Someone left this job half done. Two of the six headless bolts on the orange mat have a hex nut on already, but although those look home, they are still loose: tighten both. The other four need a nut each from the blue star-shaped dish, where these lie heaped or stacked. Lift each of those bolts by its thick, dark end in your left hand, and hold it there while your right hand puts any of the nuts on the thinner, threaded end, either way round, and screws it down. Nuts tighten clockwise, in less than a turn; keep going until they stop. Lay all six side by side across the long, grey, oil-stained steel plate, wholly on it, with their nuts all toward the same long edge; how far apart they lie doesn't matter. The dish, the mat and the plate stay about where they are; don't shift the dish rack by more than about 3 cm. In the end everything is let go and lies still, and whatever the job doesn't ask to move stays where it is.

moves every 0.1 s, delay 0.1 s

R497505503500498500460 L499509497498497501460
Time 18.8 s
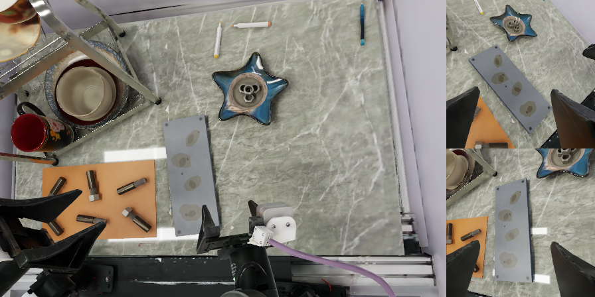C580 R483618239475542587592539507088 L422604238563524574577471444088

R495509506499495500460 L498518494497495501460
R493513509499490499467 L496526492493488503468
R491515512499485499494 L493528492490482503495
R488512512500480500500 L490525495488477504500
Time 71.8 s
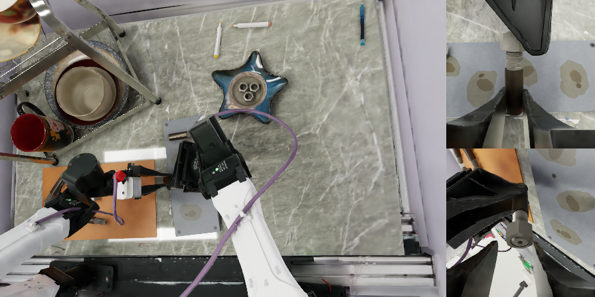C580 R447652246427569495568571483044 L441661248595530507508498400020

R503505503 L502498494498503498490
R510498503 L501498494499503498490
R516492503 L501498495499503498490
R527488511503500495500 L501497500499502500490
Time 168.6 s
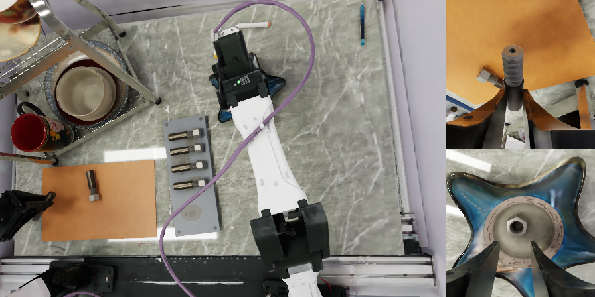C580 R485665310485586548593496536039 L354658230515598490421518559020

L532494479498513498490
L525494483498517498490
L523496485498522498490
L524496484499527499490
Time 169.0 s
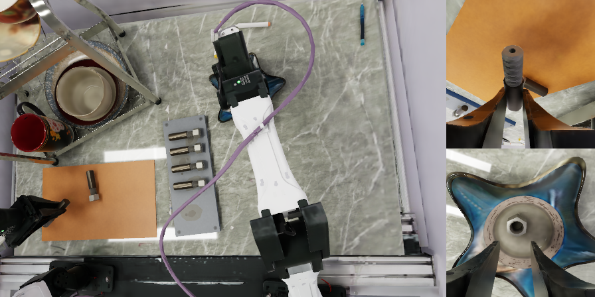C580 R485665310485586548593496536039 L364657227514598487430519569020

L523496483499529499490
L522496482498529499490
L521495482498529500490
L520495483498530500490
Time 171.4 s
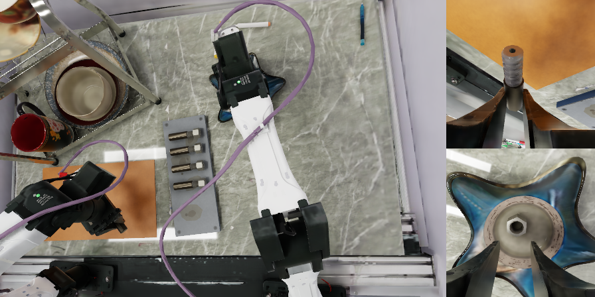C580 R485665310485586548593496536039 L404661221483597484575523562020

L504511518503532499490
L503515517503531499490
L502511514503524499490
L500512512503516499490
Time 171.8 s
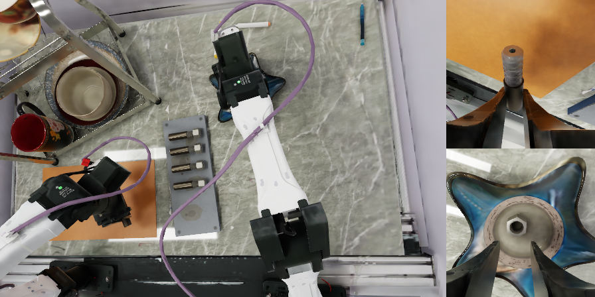C580 R485665310485586548593496536039 L405666225481597489589522540020

L498511508503510499490
L497512505502507500490
L495512502501506501490
L495510502500505501490
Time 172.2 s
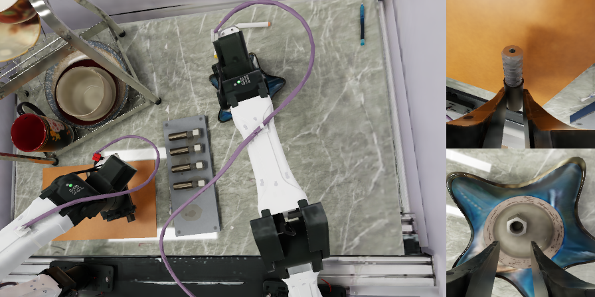C580 R485665310485586548593496536039 L406670227481598492592520533020

L496507502501505501490
L496506502501504501490
L495507501501504501490
L495508500501503501490
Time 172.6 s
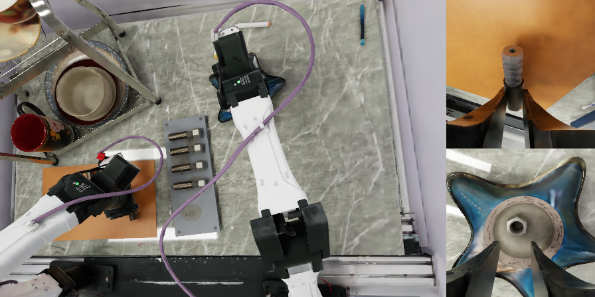C580 R485665310485586548593496536039 L406673227481598493593520531020

L494505500500503501490
L495502500501503501490
L495499501501503501490
L495499500501503501490
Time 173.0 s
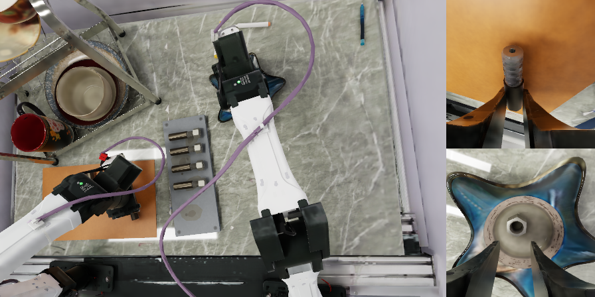C580 R485665310485586548593496536039 L406675227481598493593520531020

L495498500500503501490
L495498500500503501490
L495498500501503501490
L496498499
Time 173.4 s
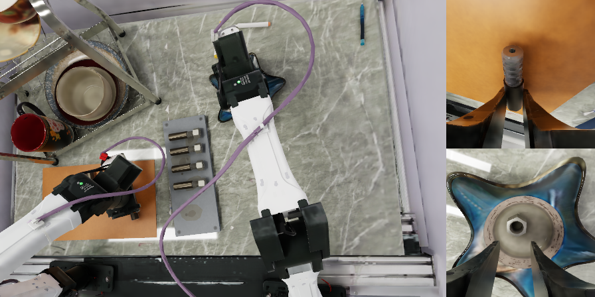C580 R485665310485586548593496536039 L406675227481598493593520530020

L496499499
L496498500
L496499500
L498498499
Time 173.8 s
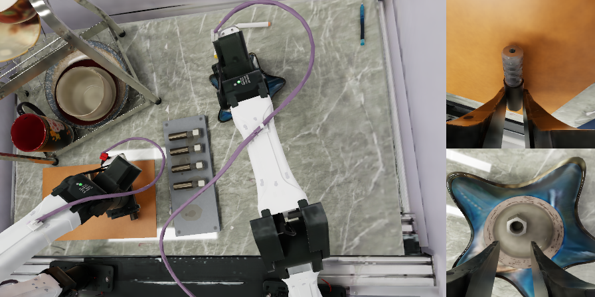C580 R485665310485586548593496536039 L406675227481598494594520528020

L499498499
L499498499
hold
hold
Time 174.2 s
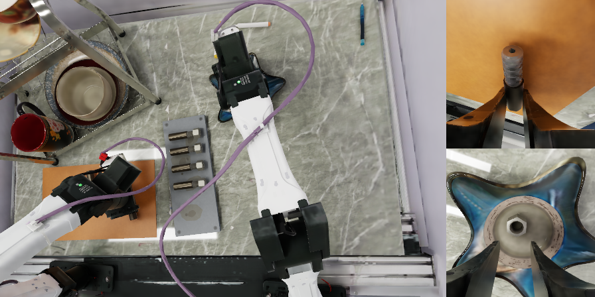C580 R485665310485586548593496536039 L405675227480598494594521528020

L501498499
L501498499
L501499499
L502499500
L502499500
L502499500
L502499500
L502499500
L502499501
L502499501
L502499501499500499519
L502500501500500499519
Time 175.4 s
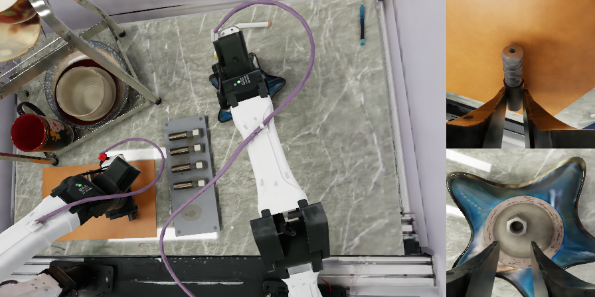C580 R485665310485586548593496536039 L405675227480598494594521528020

L502500501500500499518
L503500502
L503501503
L502501503
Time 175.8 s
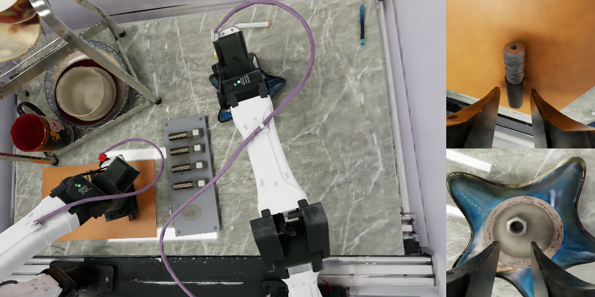C580 R485665310485586548593496536039 L405674226480598493594521528038

L502501503
L502499503
L502498503
L501493502503500500512
L501489501506500500512
L500488501513501499509
L498488501519502499500
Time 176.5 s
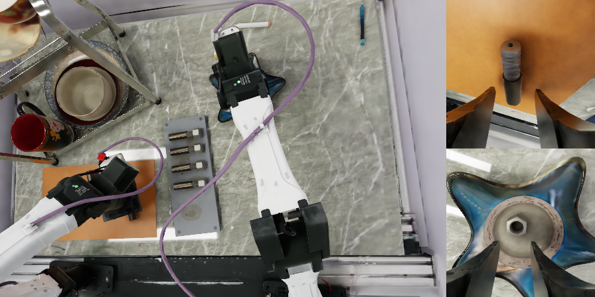C580 R485665310485586548593496536039 L406672227482598496594518528050

L495493500523502499500
L494498501525501500500
R500511499498502501500 L495502504527500500500
R500521499497504502500 L497503507528499499500
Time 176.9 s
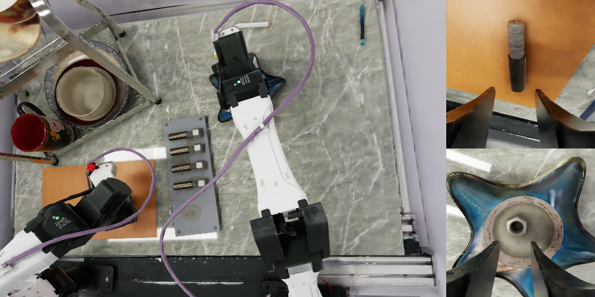C580 R485665310485586548593496536039 L405667225484597516596511526050

R500522499497504502500 L498504509522498499500
R500524500497504503500 L498505511521497499500
R498523503498505503500 L499507512520497499500
R498524504499504503500 L498512508517498500500
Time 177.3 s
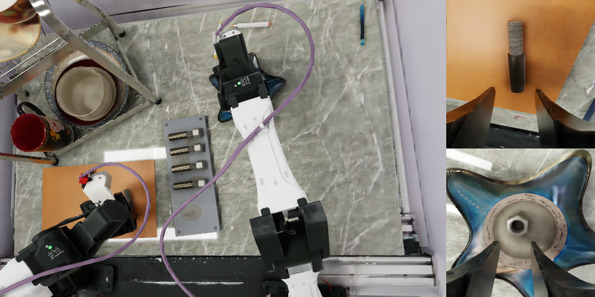C580 R485667309485587547594497535039 L405667224486593535597505525050

R498526504498504503500 L499514507514498499500
R499529504498503502500 L500514510511497499500
R499529504498502502500 L499516510508496500500
R499531504497502502500 L499514509506497500500
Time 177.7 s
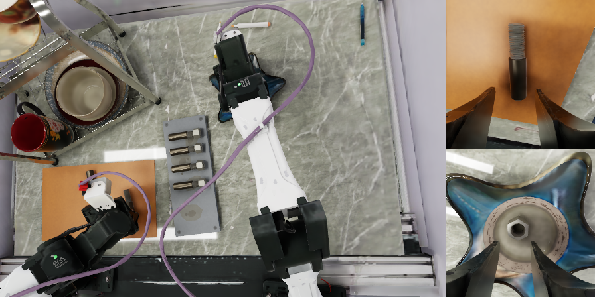C580 R485667310485586549594498533039 L405670224487589543597502525050

R499533502496502501500 L499514507505497500500
R499531501496502501500 L497514505504497501495
R499527501497502501500 L496512504503497502495
R499523502498502501500 L496510505503498502500
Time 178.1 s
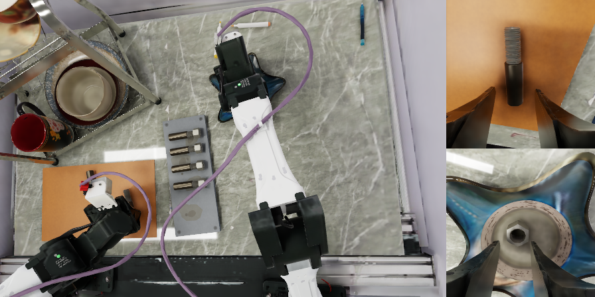C580 R484670310485586548595498532039 L406671225488588545597500526047

R500522502498502501500 L496509504503498502500
R500522500497502501500 L496509504503498502500
R500522500497501501500 L495509503503498503500
R500521499497501501500 L495508503502498503500
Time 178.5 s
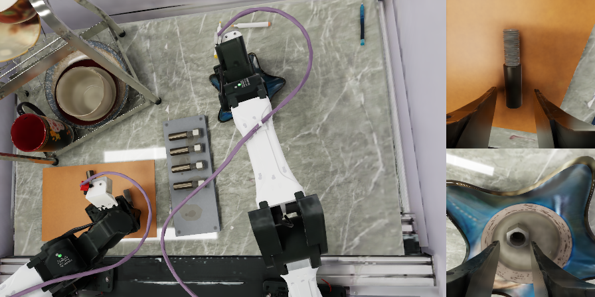C580 R484671311485586549595499532039 L406672226488588546597500526045

R500516499497501501500 L498505503
R500506500 L500501502
R499502501499500501500
R499500502500500501500
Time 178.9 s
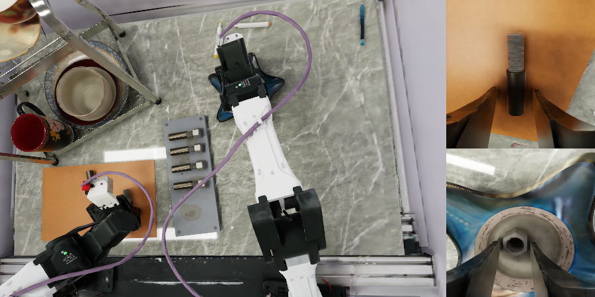C580 R484674311485586548595499531039 L405674227485587547596501527045

R499497503
R499496504501500501500
R499497503 L499500499499500500460
R499497502 L499500499499500500460
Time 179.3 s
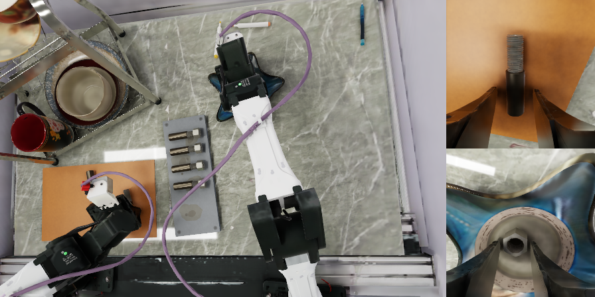C580 R484674311485586549595500531039 L405674227485587548596501528039

R499497502 L499500499499500500468
R499497502 L499500499499500500481
R499497502 L499500499499500500481
R499497502 L499500498499501500481
R499497502
R499497502
R499497502
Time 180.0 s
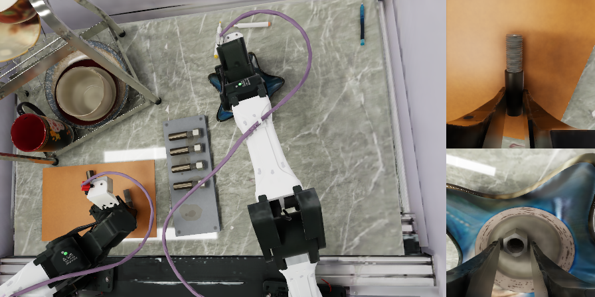C580 R484674312484586549595500531039 L405674227485587548596501528020

R500497501
R500497501
R501497501
R500497500
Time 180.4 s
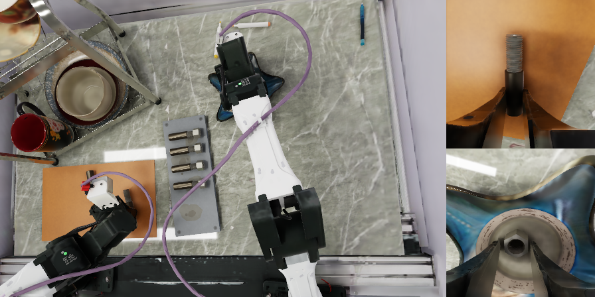C580 R484674312484586549595501531039 L405674227485587548596501528020

R501498500
hold
hold
R501498500
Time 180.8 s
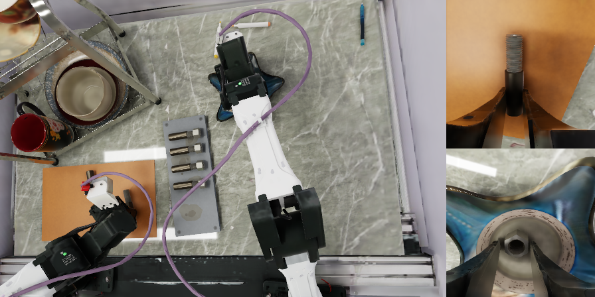C580 R484673312484586549595501531039 L405674226486587548596501527020

hold
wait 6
R501499500500500499461 L504488504505499497490
R500499500500500499461 L507476508509499493490
R500498500500500500474 L507461509510501493490
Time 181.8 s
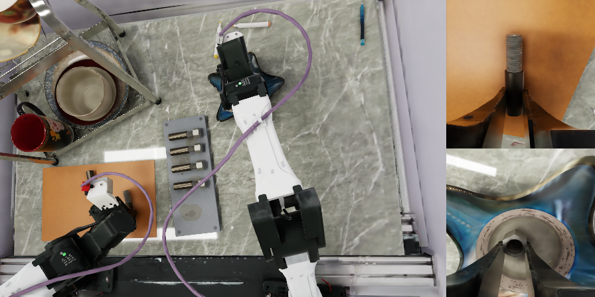C580 R484673312484586549595501531026 L405673226486587547596501527020

R499499500500499500476 L509450512510503493490
R499500500500499500476 L508458512508503496490
R499499500500499500476 L513463515509510496490
R500499501 L515471515510516496490
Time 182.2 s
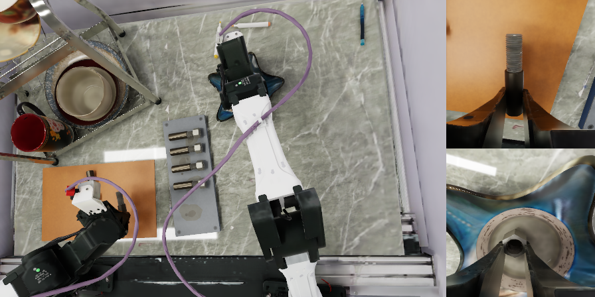C580 R484673312484586548595501531025 L405664226492585552597495524020

R500491502502500500490 L518474516511521495490
R499483503504500501490 L522474518513524493490
R499469502504499501490 L525478521514525492490
R499455501504499501490 L525481522514525492490
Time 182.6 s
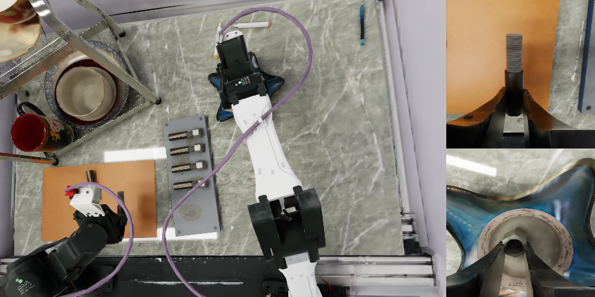C580 R484673312484586549595501531025 L407659226504583555600493504020

R499453501504499501490 L523482522513519492490
R495446493507494506490 L526480523513519491490
R492445482508489510490 L528479524514520490490
R492454480507489510490 L526479524514516490490
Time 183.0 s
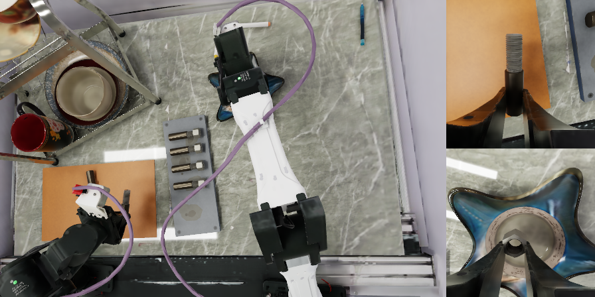C580 R483664312482585550595502532025 L410658227517582555598491483020

R489457480510486513490 L527478524515518489490
R484463480513483515490 L529477525515520488490
R481473470513480517490 L532476527516523487490
R478470469514479519490 L534474528517525487490
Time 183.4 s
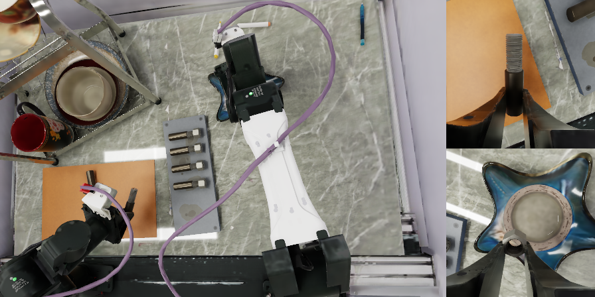C580 R482656303468581550590510542025 L413658229529579554593489465020

R475466471517478521490 L536474527518527486490
R474464473519477522490 L536474527518528486490
R474467471519477522490 L536476526517528487490
R474470469518476521490 L536476526517529487490
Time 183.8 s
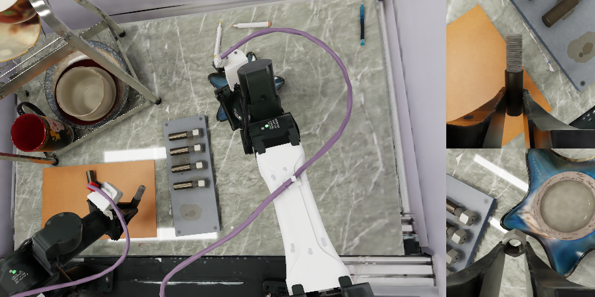C580 R479651291447570548579522557025 L417657232546574549582487444020

R474471467518476521490 L537475526518529486490
R474471465518476521490 L537472526519530485490
R474471463518476522490 L538470527520530484490
R475470462518476522490 L538468527520530484490
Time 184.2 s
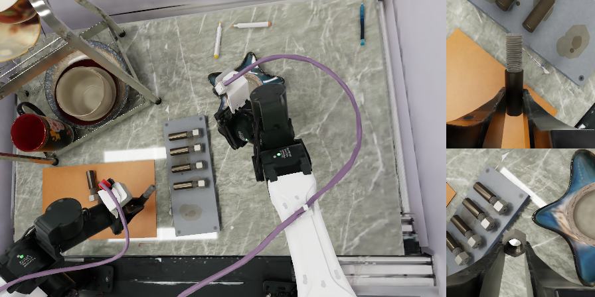C580 R474648280427554542563529572025 L421659234560570539565486425020

R476470461518476522490 L539466528520530484490
R477470460518475522490 L539462530521530483490
R477471458518475522490 L540460531522531482490
R477472457517476522490 L539461530522531482490
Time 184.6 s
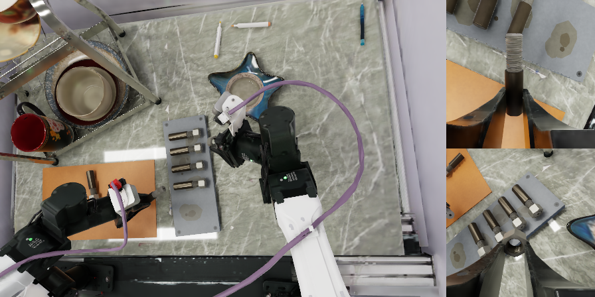C580 R469644270412535532543531585025 L426660236571565525544486411020

R478474458516477521490 L537464528520529483490
R479475460515478519490 L536465526519527483490
R480476462513481517490 L534467524517522485490
R479479463512483514490 L531469522515517486490
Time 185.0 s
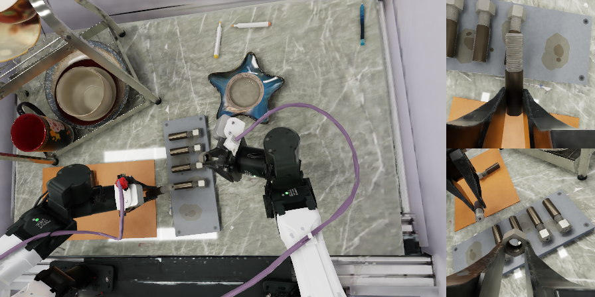C580 R465640260403516520524528593025 L433657240580558512521491403020

R482484469509486510490 L525472519512512488490
R482489474507489507490 L521474516510508489490
R484494479504492505490 L518475514509506490490
R484501480502494504490 L516476513508505491490
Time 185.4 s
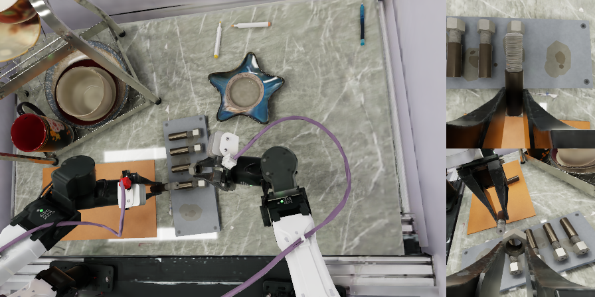C580 R461635254401505511512521597025 L436656242583555507512495401020

R485505481500495503490 L516476513508505491490
R488507484499496502490 L516476513507504491490
R492508488498497501490 L515478512507504491490
R492509491 L511484509506502493490
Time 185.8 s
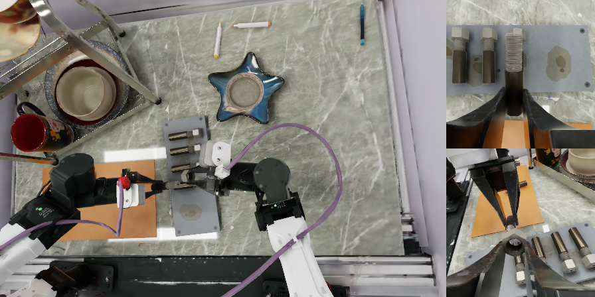C580 R457634250400502507507518598025 L437653244585553507509497400020

R491511492 L507491506504501495490
R489514492497499500490 L503495504502500498490
R491513493497499500490 L501498503
R494511494
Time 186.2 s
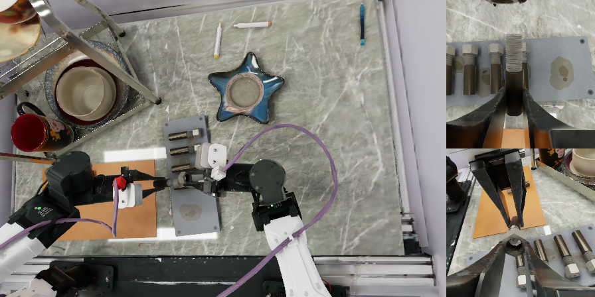C580 R455635249400501505505518598025 L440650245588548507507501400020

R496509494
R497509494
R497509493497500500490
R498508494
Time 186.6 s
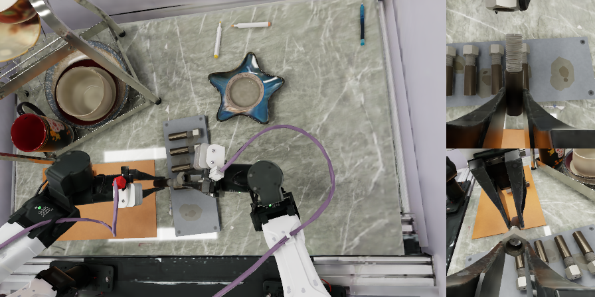C580 R455636249400501505505518598025 L440650246588548507507501400020

R499505497
hold
hold
hold
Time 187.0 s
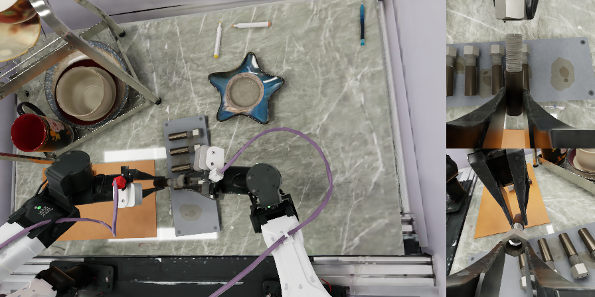C580 R454638248400501505505521598025 L440650246588548507507502400020

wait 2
R498503499500500499490
R496506499
R495508498500500498490
R496510499
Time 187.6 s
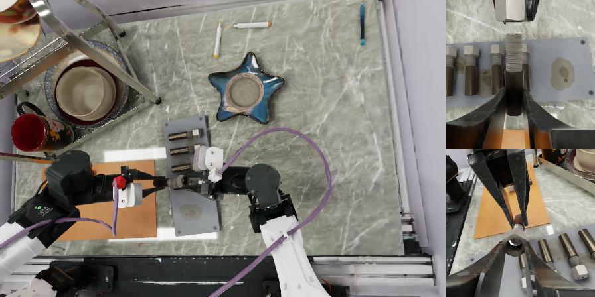C580 R453638248400501505505521598025 L440650246588548507507502400020

R498507500
R500506501
R499505500
R497505500
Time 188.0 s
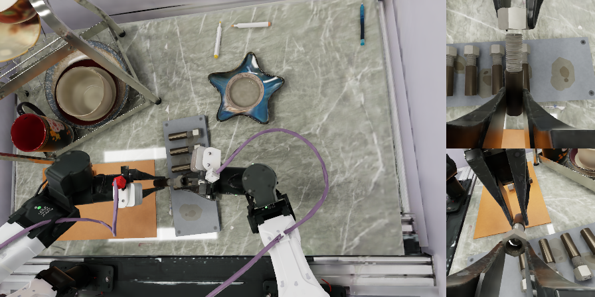C580 R453639247400502505506521598025 L440650246588548507507502400020

R496505499
R496505500
R498504500
R499503501
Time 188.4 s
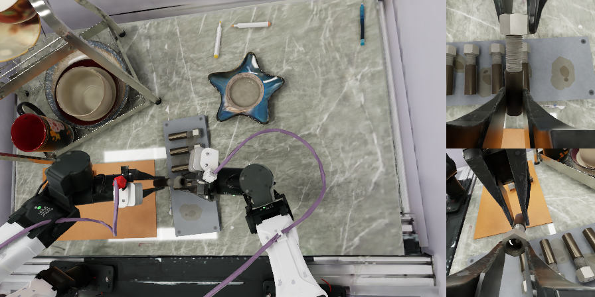C580 R451640247400502505506522597025 L440650246587548507508501400020

R499502501
hold
hold
hold
hold
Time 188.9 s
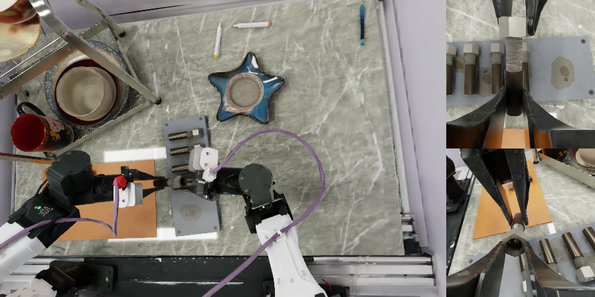C580 R451641247400503506506522597025 L440650246587548507508501400020

R498502500
R497504501500500501490
R494506501
R493505500
